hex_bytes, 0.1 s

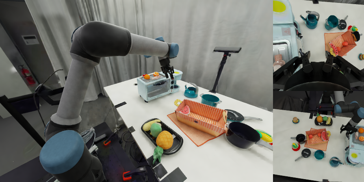R 236 307 753, 30 95 -13, 30 -22 -93, 58. Camera 558, -5 48 88, 99 10 0

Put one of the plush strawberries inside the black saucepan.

8319689417C57B680F512
